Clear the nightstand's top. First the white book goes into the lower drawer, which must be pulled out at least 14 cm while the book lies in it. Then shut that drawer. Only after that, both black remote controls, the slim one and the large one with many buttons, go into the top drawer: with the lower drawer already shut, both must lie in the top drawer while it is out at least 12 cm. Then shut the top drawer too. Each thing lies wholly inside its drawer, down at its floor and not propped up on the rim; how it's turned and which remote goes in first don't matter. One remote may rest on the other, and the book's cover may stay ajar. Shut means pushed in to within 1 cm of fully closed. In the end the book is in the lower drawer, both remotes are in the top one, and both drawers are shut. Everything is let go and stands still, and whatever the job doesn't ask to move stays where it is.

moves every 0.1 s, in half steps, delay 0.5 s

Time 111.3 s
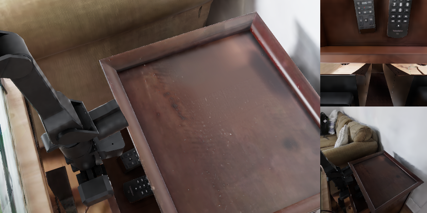C558 R460707332513599504539499408022

R529500512507500482500
R527500512507502482500
R530500513508500479500
R529500512509500481500
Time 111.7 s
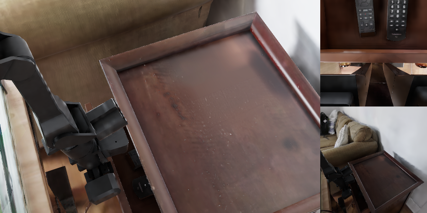C558 R467708334526596509539499408022

R529500512509500481500
R531500511508500479500
R529498512508500479500
R526500510507500482500
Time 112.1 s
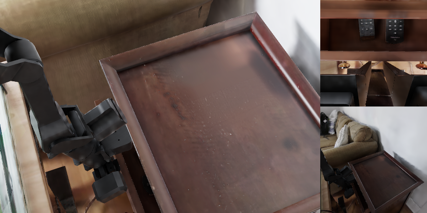C558 R472708337538591514538498408022

R526500510507500482500
R529498512508500479500
R526500510508502479500
R521500508507500482500
